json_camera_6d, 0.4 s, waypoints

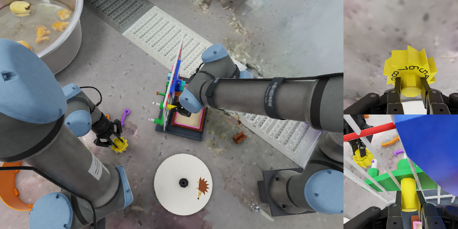R 14 -29 861, -74 25 62, 22 -79 58, 21. L -236 123 900, 36 64 68, 63 -70 33, 27. Camera 973, 3 -34 -94
{"right": {"position": [0.014, -0.029, 0.861], "rotation": [-0.630, -0.565, -0.533, 0.220, -0.788, 0.575], "gripper": 0.021}, "left": {"position": [-0.236, 0.123, 0.900], "rotation": [-0.692, -0.312, 0.651, 0.628, -0.704, 0.331], "gripper": 0.027}}

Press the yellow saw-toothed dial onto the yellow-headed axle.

{"right": {"position": [0.012, -0.031, 0.860], "rotation": [-0.626, -0.563, -0.539, 0.217, -0.790, 0.573], "gripper": 0.000}, "left": {"position": [-0.213, 0.093, 0.901], "rotation": [-0.840, 0.125, 0.528, 0.212, -0.820, 0.532], "gripper": 0.000}}
